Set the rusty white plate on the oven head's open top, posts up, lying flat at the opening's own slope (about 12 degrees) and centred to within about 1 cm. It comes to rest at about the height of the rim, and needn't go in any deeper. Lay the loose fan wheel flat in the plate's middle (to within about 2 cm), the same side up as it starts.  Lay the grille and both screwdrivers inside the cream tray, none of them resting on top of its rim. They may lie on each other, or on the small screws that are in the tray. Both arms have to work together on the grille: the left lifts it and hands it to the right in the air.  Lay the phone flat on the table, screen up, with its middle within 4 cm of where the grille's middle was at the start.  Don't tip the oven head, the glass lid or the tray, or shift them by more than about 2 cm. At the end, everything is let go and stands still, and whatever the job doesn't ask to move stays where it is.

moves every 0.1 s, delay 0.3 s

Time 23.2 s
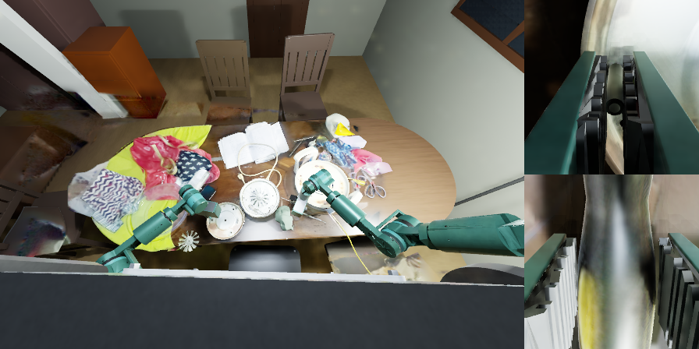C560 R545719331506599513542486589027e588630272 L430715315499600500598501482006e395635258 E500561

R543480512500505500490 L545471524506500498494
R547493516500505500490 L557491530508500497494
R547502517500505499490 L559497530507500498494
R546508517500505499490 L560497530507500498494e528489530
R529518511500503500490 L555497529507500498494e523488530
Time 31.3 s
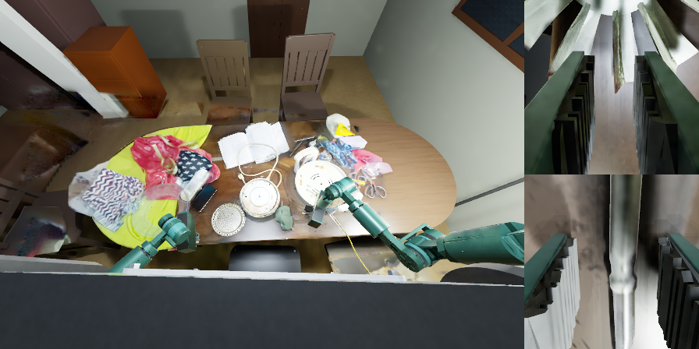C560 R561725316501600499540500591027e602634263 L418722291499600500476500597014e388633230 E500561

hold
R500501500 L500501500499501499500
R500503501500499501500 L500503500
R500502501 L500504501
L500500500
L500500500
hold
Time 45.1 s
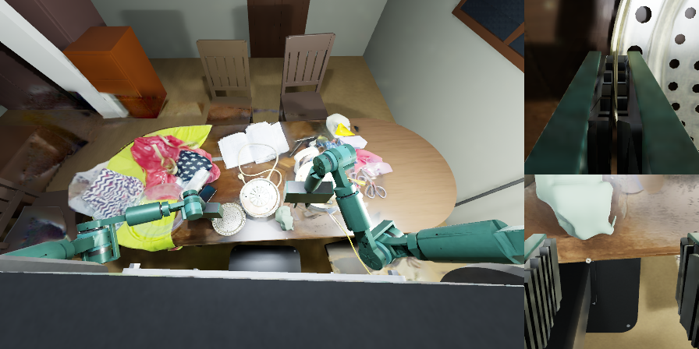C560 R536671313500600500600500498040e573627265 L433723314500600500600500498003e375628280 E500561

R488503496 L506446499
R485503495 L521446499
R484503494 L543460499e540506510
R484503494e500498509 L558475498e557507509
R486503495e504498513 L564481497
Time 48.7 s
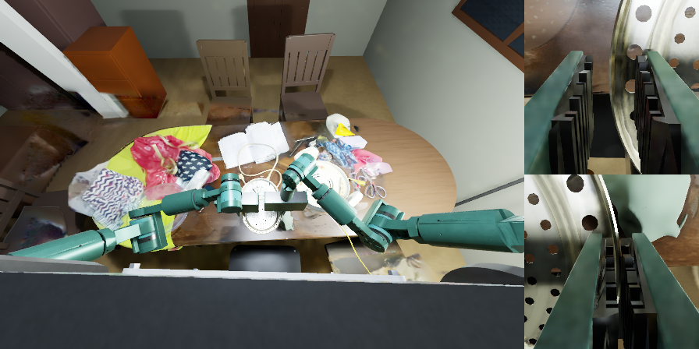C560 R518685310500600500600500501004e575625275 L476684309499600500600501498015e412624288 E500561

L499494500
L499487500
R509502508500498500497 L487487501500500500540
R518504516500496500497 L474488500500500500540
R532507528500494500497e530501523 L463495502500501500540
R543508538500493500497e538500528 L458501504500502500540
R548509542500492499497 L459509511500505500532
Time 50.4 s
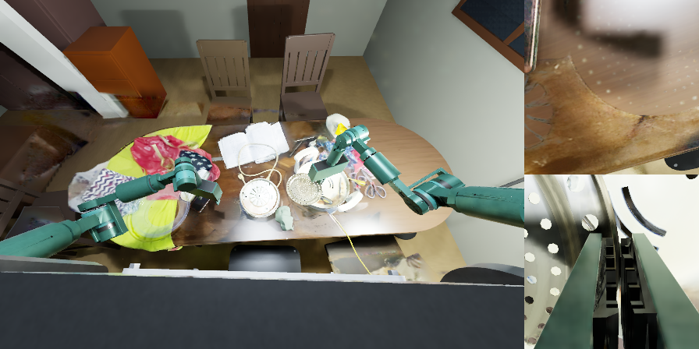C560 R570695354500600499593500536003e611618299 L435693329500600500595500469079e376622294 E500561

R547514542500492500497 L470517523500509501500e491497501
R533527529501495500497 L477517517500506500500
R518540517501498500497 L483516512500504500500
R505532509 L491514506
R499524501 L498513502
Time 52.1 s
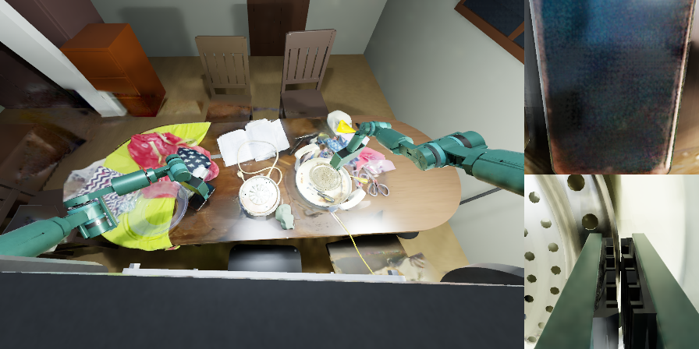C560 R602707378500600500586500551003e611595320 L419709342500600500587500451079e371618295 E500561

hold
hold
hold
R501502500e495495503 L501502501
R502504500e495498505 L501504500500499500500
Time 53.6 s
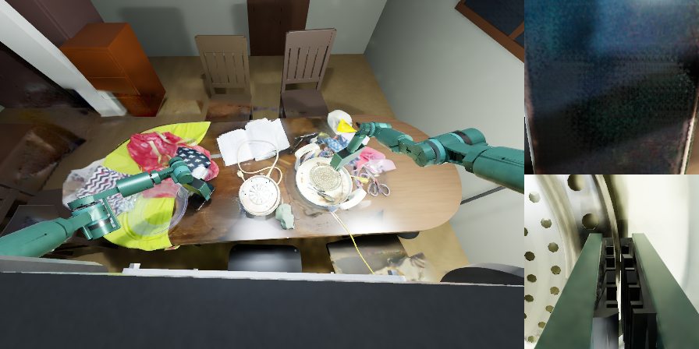C561 R602710374501600500586500551003e609595317 L419717340500600500588500452079e373621292 E500561

Re497505499 L500503500
L500503500
L500503500
L500503500
Re496503500 L500503500
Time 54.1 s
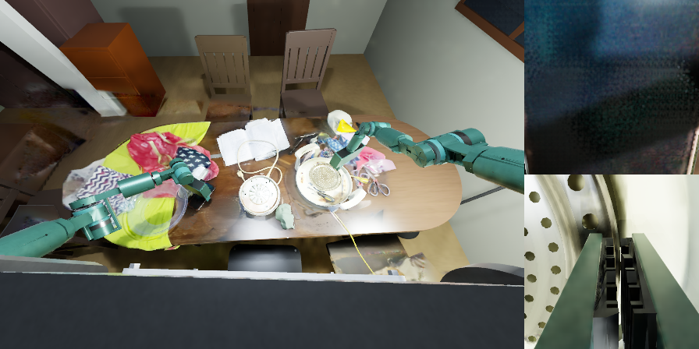C561 R602710375500600500586500551003e609595317 L419718340500600500588500452079e373622292 E500561

L500500500
hold
hold
hold
R500500500500500500514 L500501500500500500460
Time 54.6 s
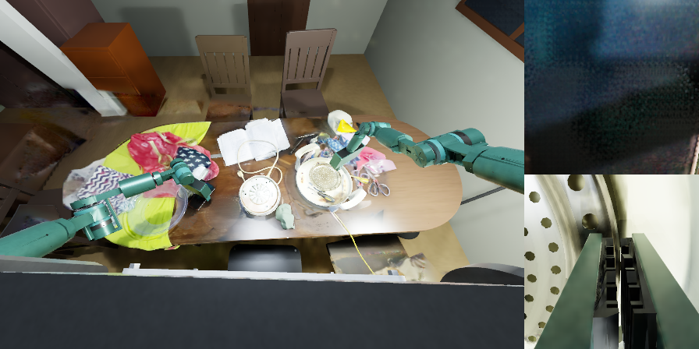C561 R602710375500600500586500551003e609595317 L419719340500600500588500452079e374622292 E500561

R500500500500500500511 L500501500500500500460
R501500500500500500505 L500501500500500500460
L500501500500500500460
L500500500500500500460
hold
hold
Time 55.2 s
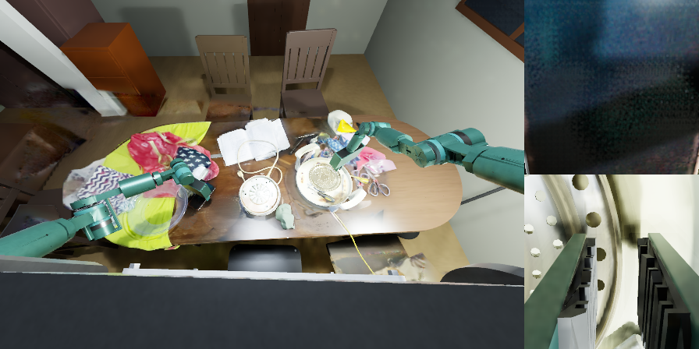C561 R602710374500600500586500551014e609595317 L419719340500600500587500451074e374622291 E500561

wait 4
R500493500 L506500490
R500485500 L513498479
R501472500 L526496471500496500490
R501464498 L537494467500492500490
R503460497 L548492468500490500490
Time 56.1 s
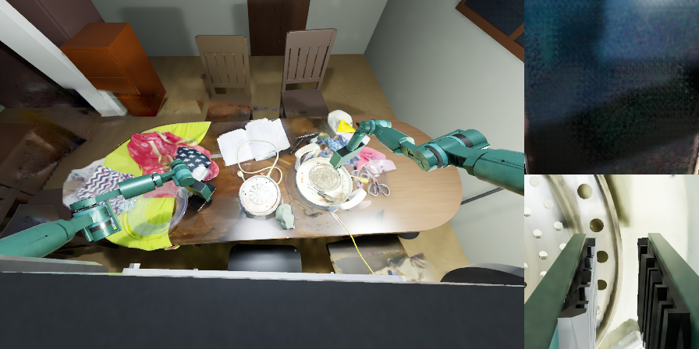C561 R601707375500600500586500551014e613597315 L420719337500600500587500451074e375623290 E500561

R502455501 L556491470500489500490
R501461500 L555495474500493500490
R501467500 L552500475
R501477500 L534505483e529506489
R500485501 L518509491e518504491
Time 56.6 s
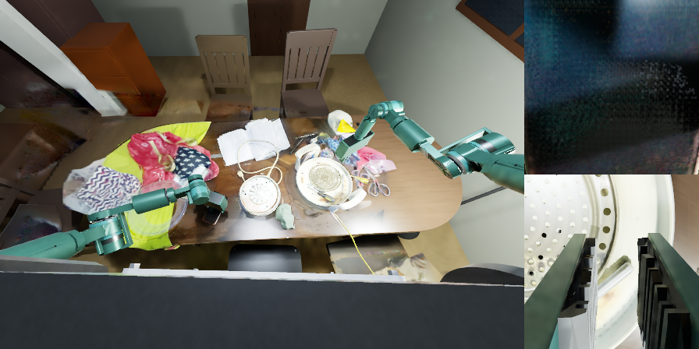C561 R601689374500600500586500551014e626600311 L440716321499600500594501466074e384628284 E500561

R500493500 L508506496
L502501500
hold
hold
hold
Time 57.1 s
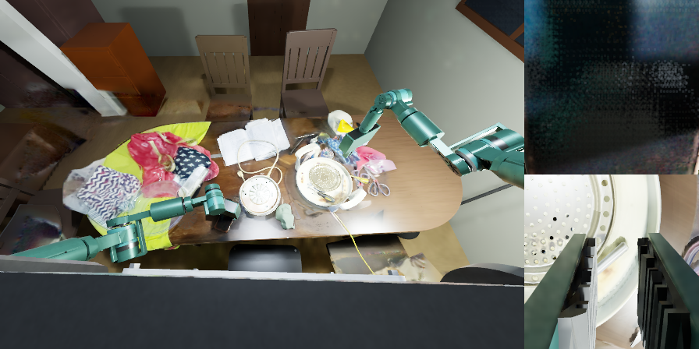C561 R601678374500600500586500551014e630597311 L456718313499600500594501467074e397630280 E500561

L500502500
L500503500
L500503500
L500503500
L500503500
L500503500
L500500500
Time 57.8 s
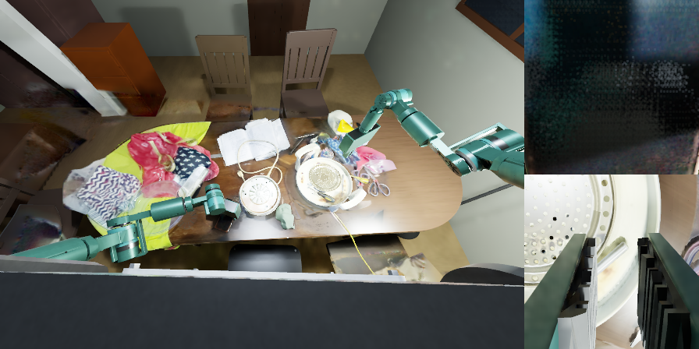C561 R602678374500600500586500551014e630597311 L456719313499600500594501467074e397630280 E500561

L500500500
hold
hold
L500500500500500500514
L500500500500500500506
hold
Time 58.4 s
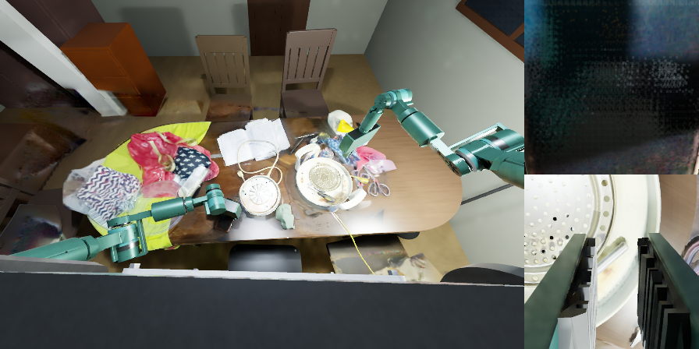C561 R601678374500600500586500551014e630597311 L456719314500600500594500467074e397630280 E500561

hold
hold
hold
hold
L500491500
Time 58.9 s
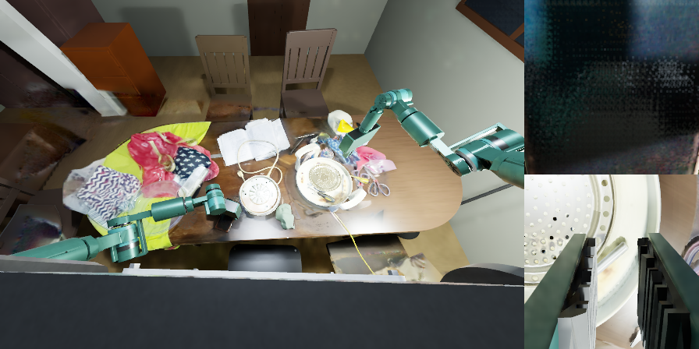C561 R602678374500600500586500551014e630597311 L456719314500600500594500467080e397630280 E500561

L500481500
L501466500
L499455500
L500456500
L500460500
L500472501
L500482500
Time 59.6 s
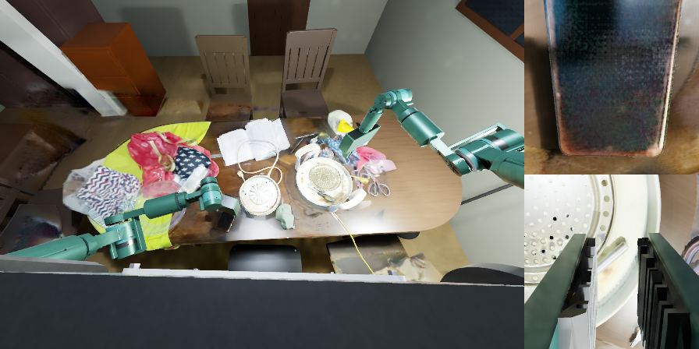C561 R602678374500600500586500551014e630597311 L456703313499600500594501467080e395629282 E500561

L500491500e504501498
L501498500e503502497
hold
hold
hold
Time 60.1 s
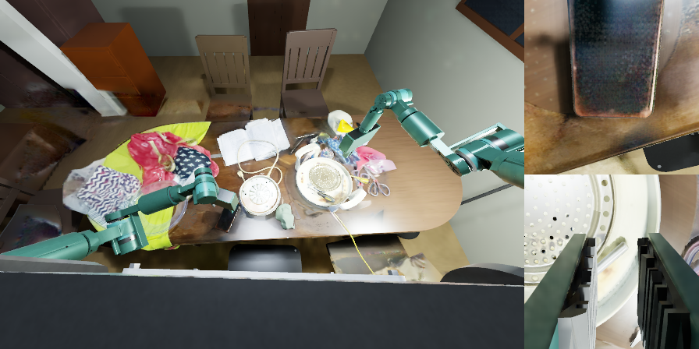C561 R602678374500600500586500551014e630597311 L456691314500600501595501467080e396629284 E500561

hold
hold
hold
hold
hold
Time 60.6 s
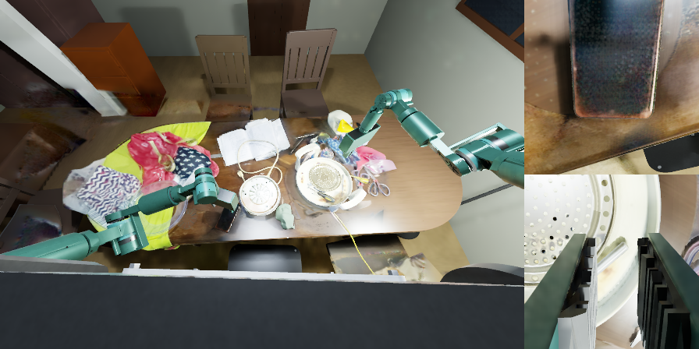C561 R602678374500600500586500551014e630597311 L456692314500600501595501467080e396629283 E500561

hold
hold
hold
hold
hold
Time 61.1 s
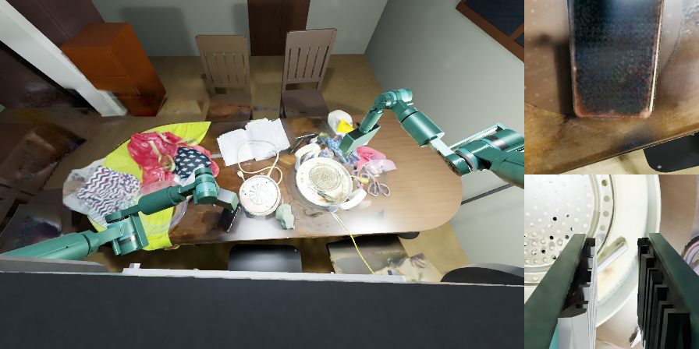C561 R602678374500600500586500551014e630597311 L456692314500600501595501467080e396629283 E500561

hold
hold
hold
hold
hold
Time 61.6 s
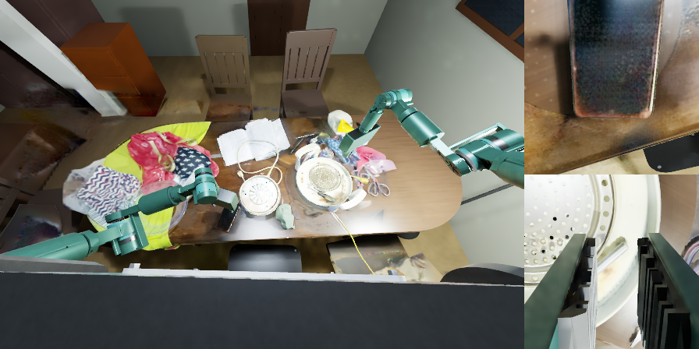C561 R602678374500600500586500551014e630597311 L456692314500600501595501467080e396629283 E500561

done
